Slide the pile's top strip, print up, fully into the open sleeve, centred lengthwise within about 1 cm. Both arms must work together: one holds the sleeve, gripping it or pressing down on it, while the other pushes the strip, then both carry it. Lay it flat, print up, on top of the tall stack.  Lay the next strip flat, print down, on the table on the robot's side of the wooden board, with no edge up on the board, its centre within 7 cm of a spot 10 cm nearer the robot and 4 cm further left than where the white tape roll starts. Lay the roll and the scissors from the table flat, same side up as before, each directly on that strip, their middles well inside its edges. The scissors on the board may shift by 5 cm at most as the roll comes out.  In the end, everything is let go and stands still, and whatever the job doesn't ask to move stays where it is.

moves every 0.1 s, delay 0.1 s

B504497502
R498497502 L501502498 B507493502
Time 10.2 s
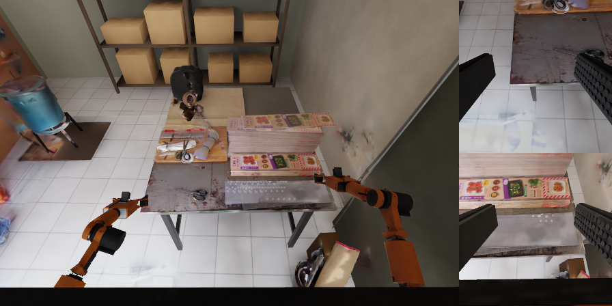C546 R602688396498567574600501501072e609646259 L403703376498567574600502501072e401649237 E500547

R498497502 L501501498 B511490501
R499498502 B513487501
R500498501 B515486501
B515486501
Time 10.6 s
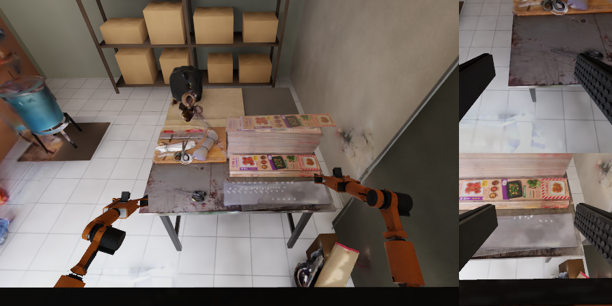C547 R600690395500567574600501500072e603648257 L400704379499567574600502500072e395651240 E500547

B515486501
B515486501
B515486501
B515486502
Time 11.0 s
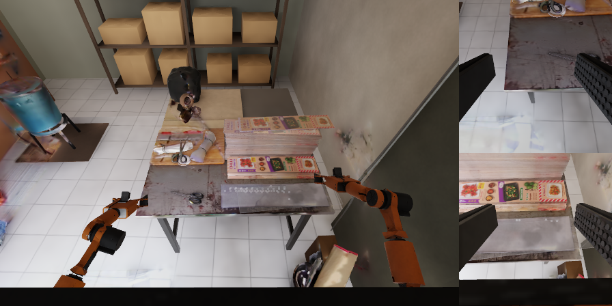C547 R603690394500567574600501500072e607648256 L403704377499567574600502500072e399651238 E500547

B515486502
B515485502
B515485501
B515485501
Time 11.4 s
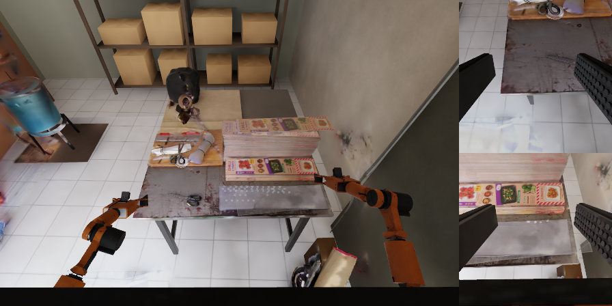C547 R602687395500567574600501500072e607645258 L403702379499567574600502500072e398648239 E500547

B515486501
B515486502
B514486502
B514486501
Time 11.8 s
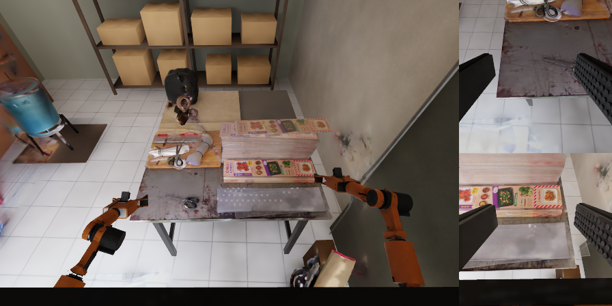C547 R604690394500567574600501500072e608648256 L404705377499567574600502500072e399651238 E500547

B515486501
B515486501
B515486501
B515485502
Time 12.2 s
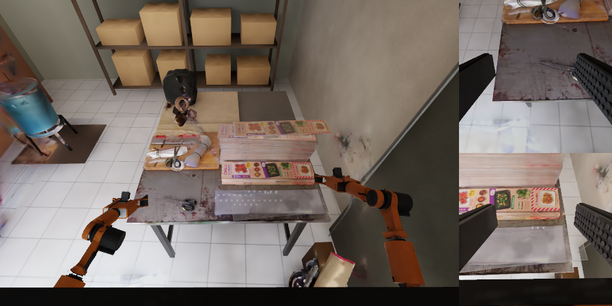C547 R603692393500567574600501500072e606650256 L403707377499567574600502500072e398653238 E500547

B515485502
B515485502
B515486501
B515486501
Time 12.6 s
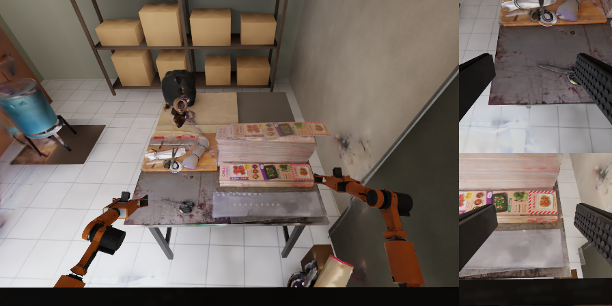C547 R602690392500567574600501500072e606648255 L402705377499567574600502500072e397651237 E500547

B515486501
B515486502
B515486502
B515486502
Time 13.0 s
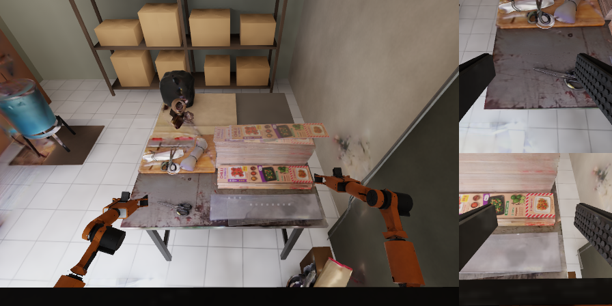C548 R602692393499567574600501501072e607650256 L402707375498567574600502501072e399653236 E500547

B515486501
B514486501
B514486501
B514486502
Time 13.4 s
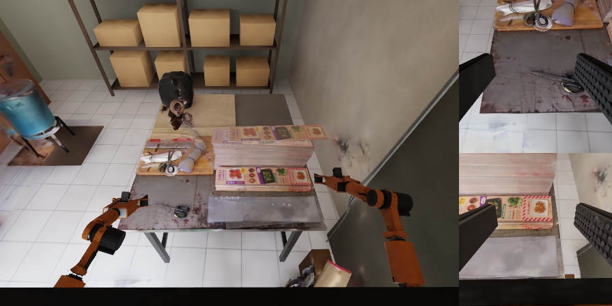C548 R600694389500567574600501499072e604652252 L400709374499567574600502499072e395655235 E500547

B515486502
B515485501
B515485501
B515485501
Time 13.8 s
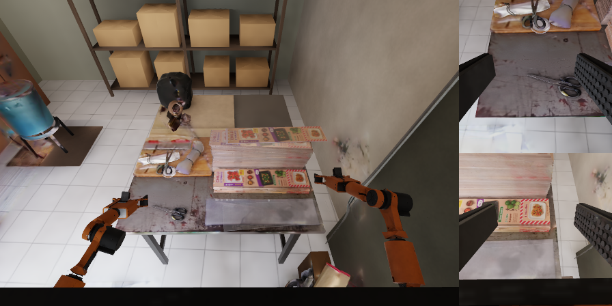C547 R603692394500567574600501499072e607650256 L403706378499567574600502499072e398653239 E500547

B515486502
B515486502
B515486502
B515486501
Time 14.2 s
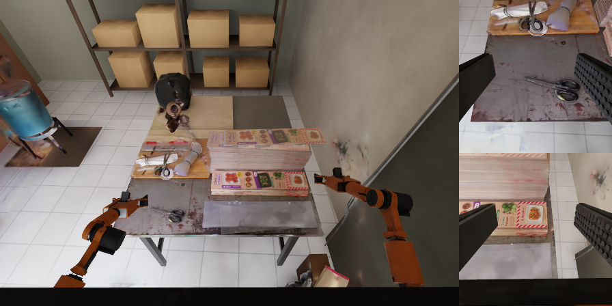C548 R603693393499567574600501501072e608650255 L403707374498567574600502501072e400653235 E500547

B515486501
B515486501
B515486501
B515486501
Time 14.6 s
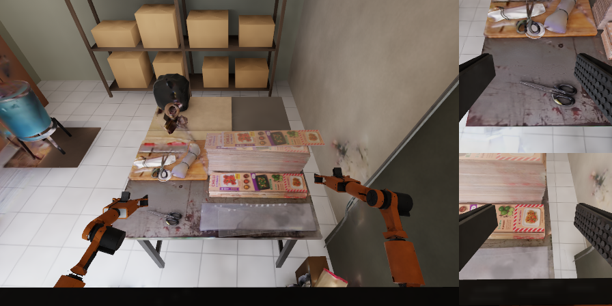C547 R606690396499567574600501500072e611648258 L406705378498567574600502500072e402651239 E500547

B515485502
B515485502
B515485502
B515486501
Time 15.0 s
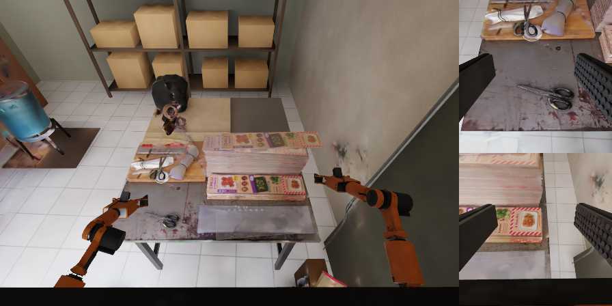C547 R604695393500567574600501500072e608653255 L404709377499567574600502500072e399656237 E500547

B514486501
B514486502
B514486502
B515486502
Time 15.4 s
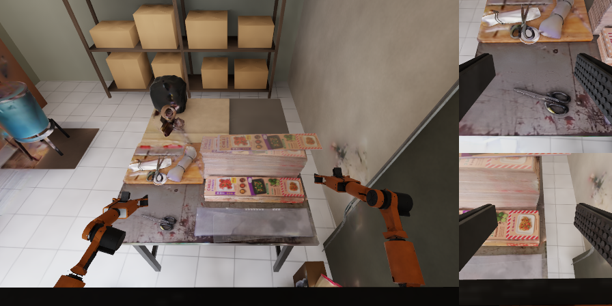C547 R604689395500567574600501500072e608647257 L404704378499567574600502500072e399650239 E500547

B515486501
B515486501
B515485501
B515485501
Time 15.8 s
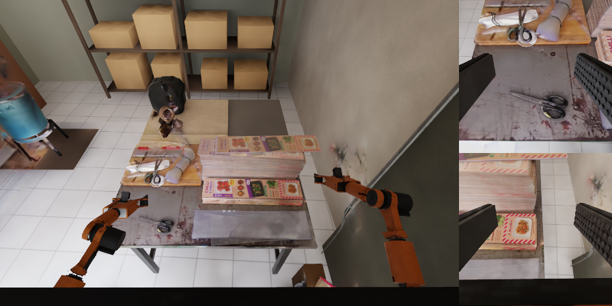C547 R602692392500567574600501499072e605650254 L402706376499567574600502500072e397653237 E500547

B515485502
B515486502
B515486502
B515486501
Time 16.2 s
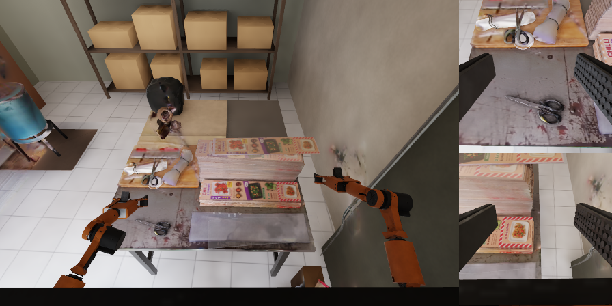C548 R600692393500567574600501500072e605650255 L401706376498567574600502500072e396653236 E500547

B515486501
B515486501
B515486501
B486515500
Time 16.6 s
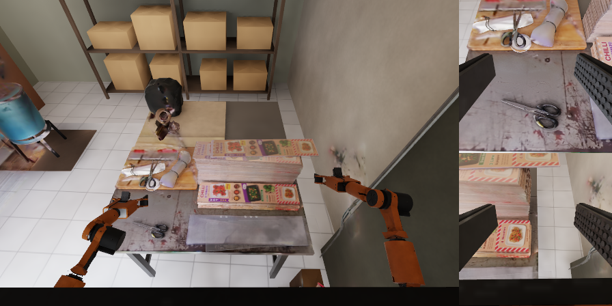C548 R602691396500567574600501500072e606649258 L402706379499567574600502500072e397652240 E500547

B483516500
B479520501
B476522503
B473524505
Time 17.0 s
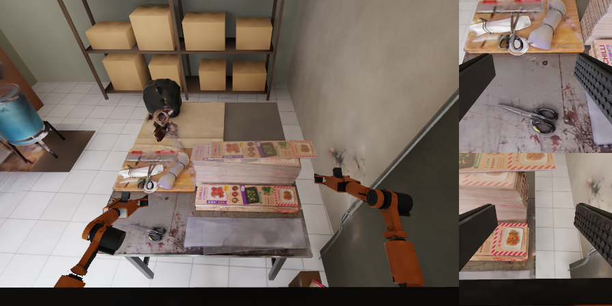C548 R603691394499567574600501501072e608649257 L403706376498567574600502501072e400652237 E500547

B470526507
B468528508
B465530508
B462531509
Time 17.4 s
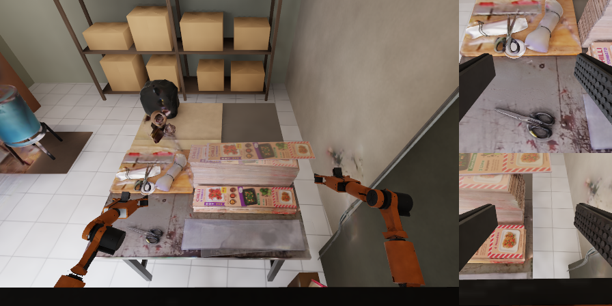C547 R600689395500567574600501500072e604647257 L400704378499567574600502500072e395650239 E500547

B460533510
B457534510
B456535507
B457535504
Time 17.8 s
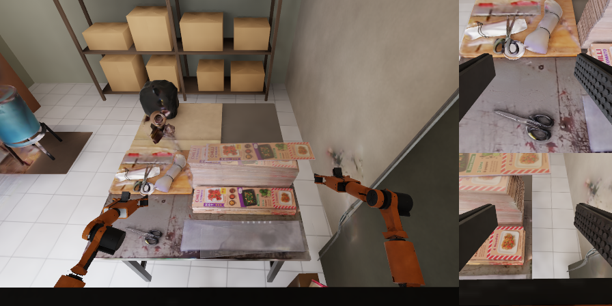C547 R598687392499567574600501501072e603645253 L399702373498567574600502501072e395648233 E500547

B462531502
B470524501
B481515500
B490508500
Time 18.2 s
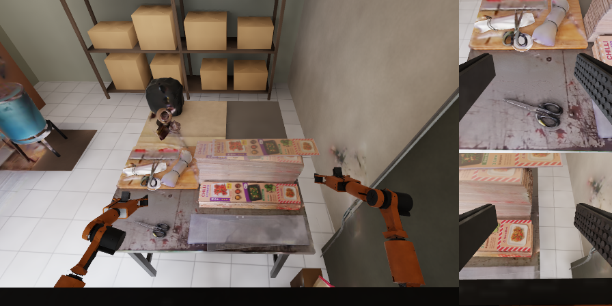C547 R599689392500567574600501500072e604648254 L399704374499567574600502500072e395651236 E500547

B496504500
hold
hold
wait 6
R498502499 L505502498500500498463
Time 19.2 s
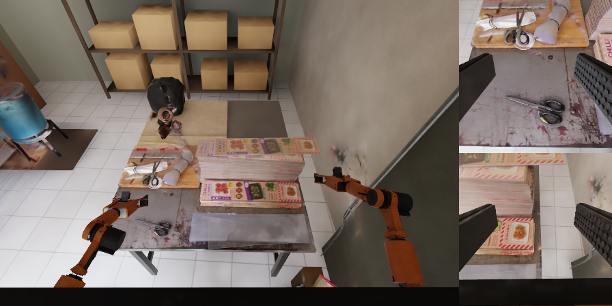C548 R600691392500567574600501500072e604650254 L400706375499567574600502500072e396653235 E500547

R495504499 L510505496500500496463
R494504499498500500500 L512506495500500495472
R494504498 L512506495500500494491
R494504498 L512506495500499494500
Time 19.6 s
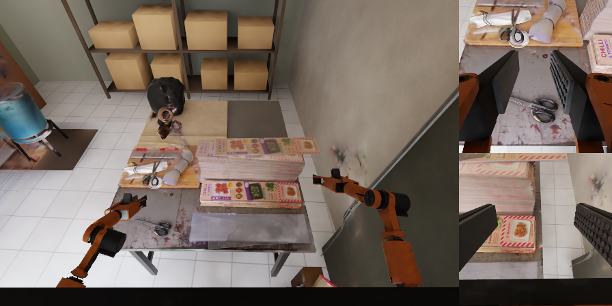C548 R598693391500568573600501500072e603650254 L404708373503567574600496500032e396653234 E500547

R494504499 L512506495501499495500
R494504499498500500500 L513506495501500495500
R496503499 L508504496500500497500
R496503499 L508504496500500497500
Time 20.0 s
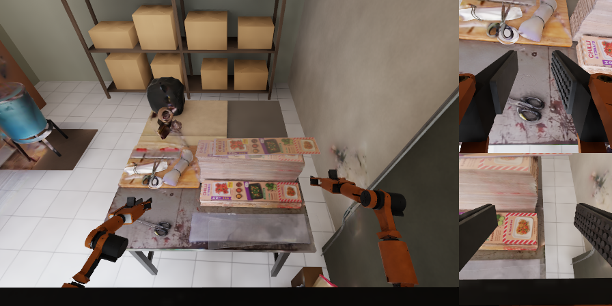C548 R596695390500570572600501500072e601650254 L409710371507566575599489500033e398653231 E500547

R495504499 L511505496500500495500
R494504498499500500500 L512506495500500494500
R494504498 L512506495500500495500
R494504499499500500500 L512506495500499495500
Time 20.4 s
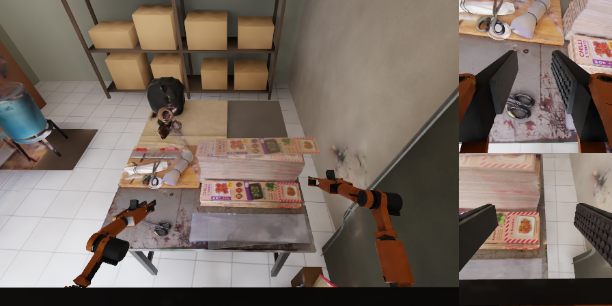C548 R594696390500570571600500500072e599650254 L413713369512565575598482500033e398653230 E500547

R494504499 L513506495500499495500
R494504498498500500500 L513506495500500495500
R496503499 L508504496500500496500
R495503499 L508504496500500496500
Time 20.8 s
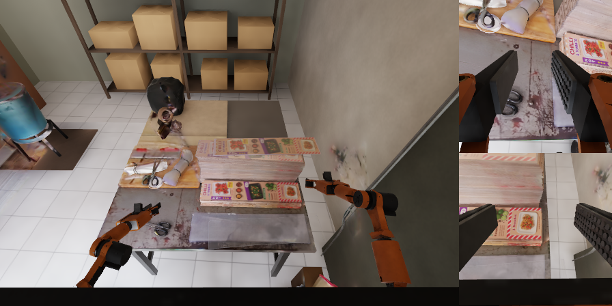C548 R591698389500572570600500500072e598650254 L418715368516564575597475501033e399653228 E500547

R494504499 L511505496500500495500
R494504499499500500500 L512506495500500495500
R494504498 L512506495501499495500
R494504498499500500500 L512506495501499495500
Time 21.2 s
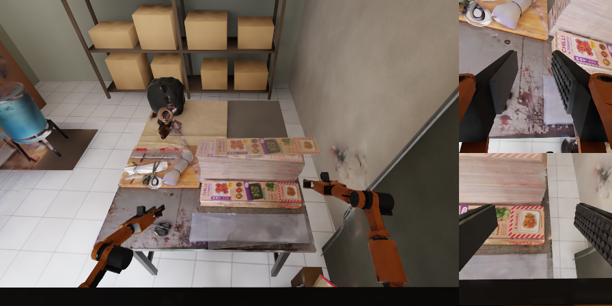C548 R589699389500572569600500500072e596650255 L423717366520562576595469501033e400653227 E500547

R494505499 L512506495500500495500
R494505499498500500500 L512506495500500495500
R496503499 L509504496500500496500
R496502499 L508504496500500496500
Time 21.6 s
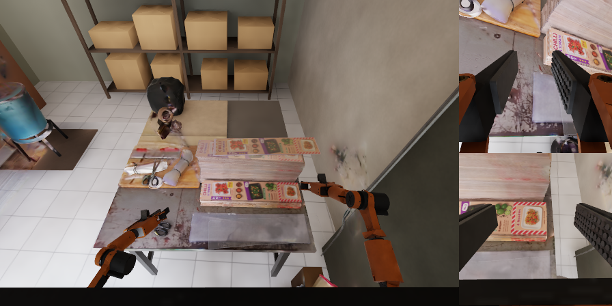C548 R587701388500573568600500500072e595650255 L428719364524561576592462501033e400653225 E500547

R495503498 L510504496500500495500
R494504499499500500500 L512505495500500495500
R494505499 L512506495500499495500
R494504499498500500500 L512506495500499495500
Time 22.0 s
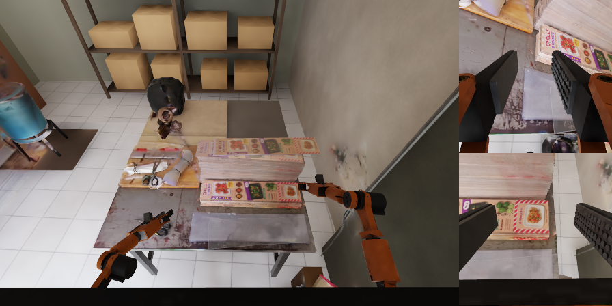C548 R585703387500574567600500500072e593650255 L432721362528559576590456501033e400653224 E500547

R493504498 L513506495500500495500
R493504499 L512506495500500495500
R496503499 L508504496500500496500
R496503499499500500500 L508504496500500496500
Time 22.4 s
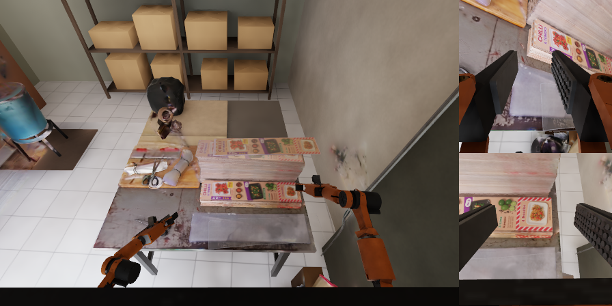C548 R582704387500575566600500500072e592650256 L437724360532557576586449501033e399653224 E500547

R495504499 L510505496501500495500
R494504498499500500500 L512505495501500495500
R494504498 L512505495500499495500
R494504499498500500500 L512506495500499495500
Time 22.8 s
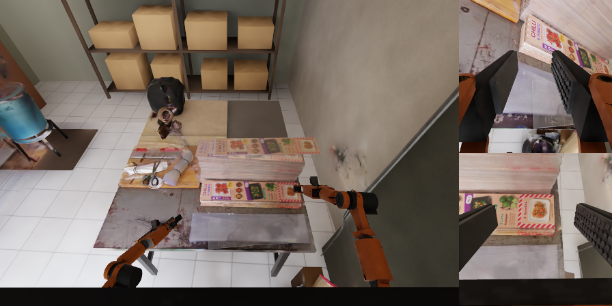C548 R580706386500576565600500500072e590650256 L441726358536554577582443501033e398652224 E500547

R494504499 L512506495500500495500
R494503499 L512506495500500495500
R496503499 L508504497500500496500
R496503499499500500500 L508504497500500496500
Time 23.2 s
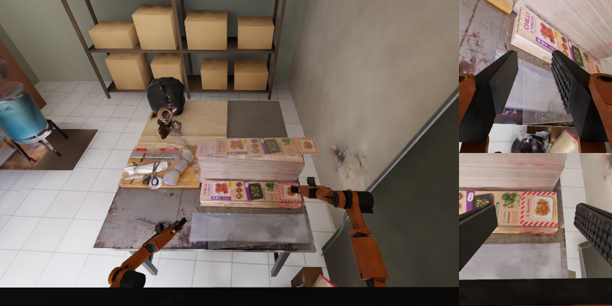C548 R578707386500577564600500500072e589650257 L447728356539551576578437502033e397652224 E500547

R495504498 L510505496500500496500
R494504498499500500500 L512505495500500495500
R494504498498500500500 L512505496501499495500
R493504499 L511505495501499495500
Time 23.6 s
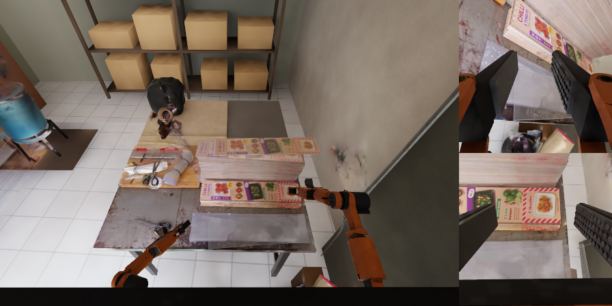C548 R576709385500578562600500500072e587650257 L451731354542548577574433501033e396653225 E500547

R494504499 L511505495500500495500
R494504499499500500500 L513505496500500495500
R496503499 L508504498500500497500
R495503499 L508504497500500496500
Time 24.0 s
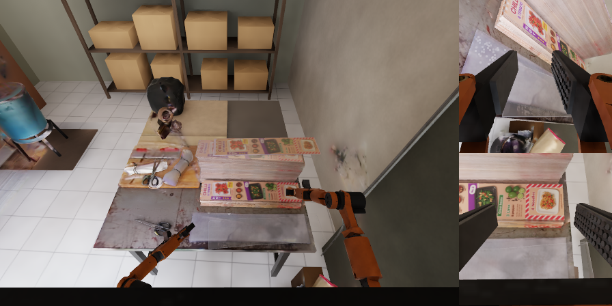C548 R574711385500579561600500500072e586650257 L456733352545545577569428502033e394653228 E500547

R495503499499500500500 L510504496500500495500
R494504498 L511505495500500495500
R494504499499500500500 L512505496501500495500
R494504499498500500500 L512505496501500495500
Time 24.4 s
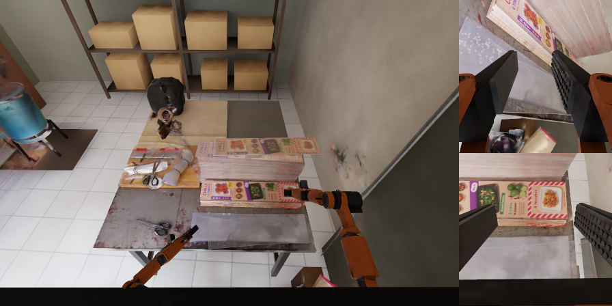C548 R571713384500580560600500500072e584650258 L461735350549541577563422501033e393653231 E500547

R494504498 L512505496500500495500
R494504499 L512505496500500495500
R496503499 L507503498501500497500
R495502499499500500500 L507503497501499497500
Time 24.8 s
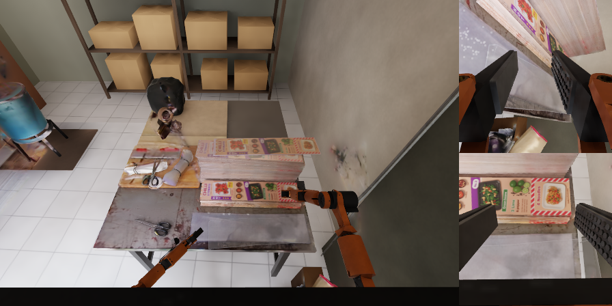C548 R569714384500581559600500500072e583649259 L465737348551537577558418501033e394653235 E500547

R494504498 L511505496500499495500
R494505498498500500500 L513505496500500495500
R494504499 L512504496500500495500
R494503499 L512505496500500495500
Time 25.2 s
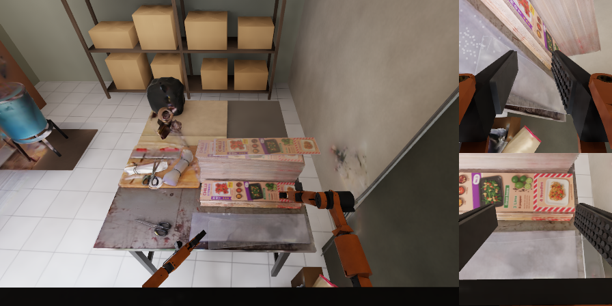C548 R567715383500582557600500499072e581649259 L469739346553534578552415502033e396653240 E500547

R494504498499500500500 L512505496501500495500
R494504498 L513505496501500495500
R496503499 L509503498500500497500
R496503499499500500500 L509502498500500496500
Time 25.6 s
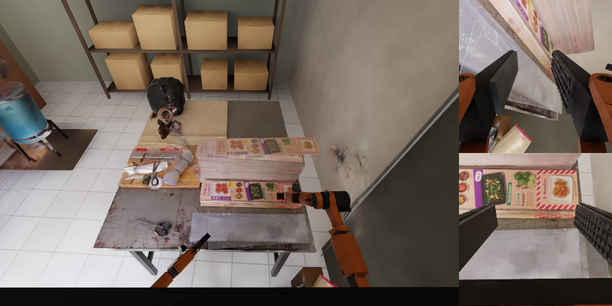C548 R565717382500583556600500499072e580649259 L474742344555530578546411502033e401653246 E500547

R495504499 L511504496501500495500
R494504499499500500500 L513505496501500495500
R493504499 L513504497500500495500
R493504499498500500500 L514503497501500495500
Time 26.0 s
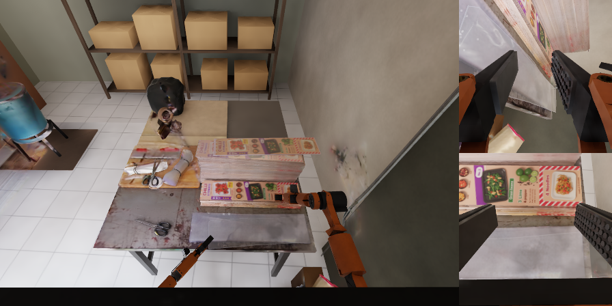C548 R563719381501583555600500499072e578649260 L478745343557526578539408502033e410653253 E500547

R494504498 L514503497501500495500
R494505499 L513507495500500495500
R496503499 L512500500501500496500e496514492
R496504499499500500500 L509504497501500496500e489519486
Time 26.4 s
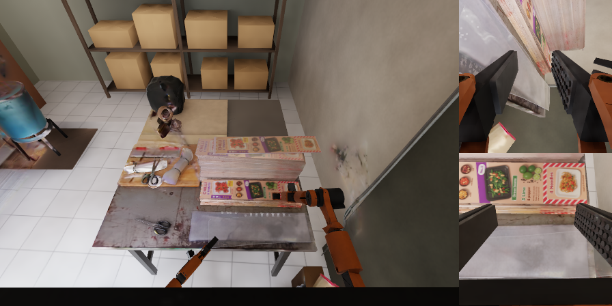C547 R564715384501584554600500499072e579647264 L487739346559520578532405500033e421649261 E500547

R495504499 L508508493500500496500
R493506499499500500500 L511508495500499495500
R494506499 L512507495500499495500
R494505499499500500500 L512507495500500495500
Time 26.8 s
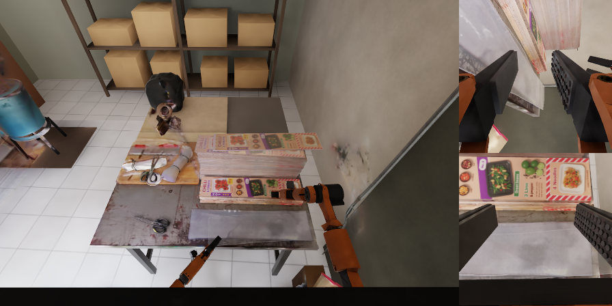C547 R560716382501585552600500498072e576651263 L489742341560517578527404501033e418655257 E500547

R494505498498500500500 L512506495500500495500
R494505499 L512507495501500495500
R496504499 L509505496501500496500
R496505499499501500500 L508506497500500496500
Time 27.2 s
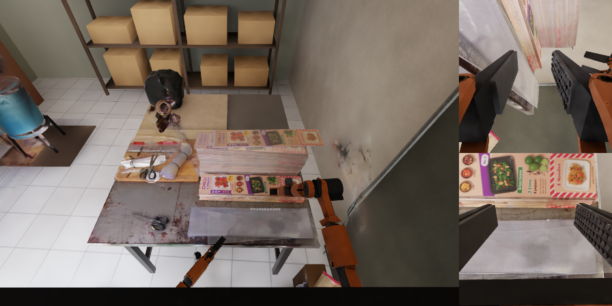C547 R557708380501586551600500499072e574647263 L492734337560513579520402501033e420652253 E500547

R495504499e502514506 L511505497500500496500e501516495
R493505499499500500500e503518507 L512507496500500495500e498521491
R494506499 L512508495500500495500
R494506499499500500500 L512508495500499495500
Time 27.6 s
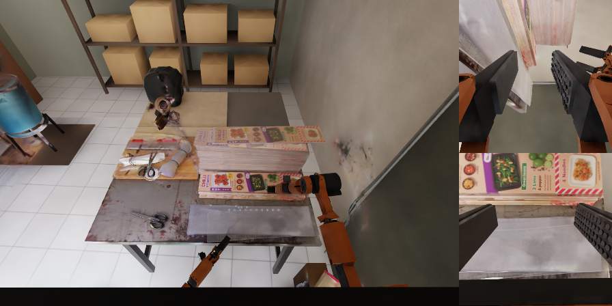C547 R552701386501587550600500499072e571644272 L495728343561508579513401500033e421650259 E500547

R494505498 L512508495500499495500
R493505499499500500500 L512508495501500496500
R496504500 L507505497
R496503500e504510507 L506507498500500498500
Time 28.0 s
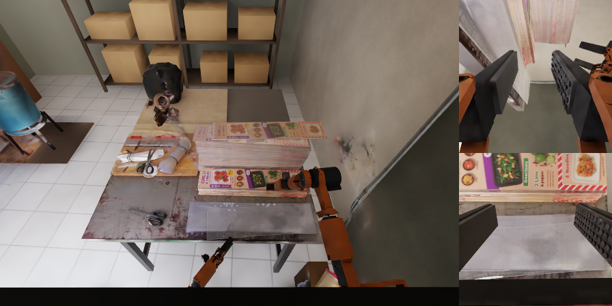C547 R555696379502588548600499497072e574643267 L504724335562505579508400500033e426650253 E500547

R495504499499500500500e504514508 L508510498500500497500
R494506499 L509512498
R494505499499500500500 L509512498500500498500
R494505498498500500500 L509511498500500497500
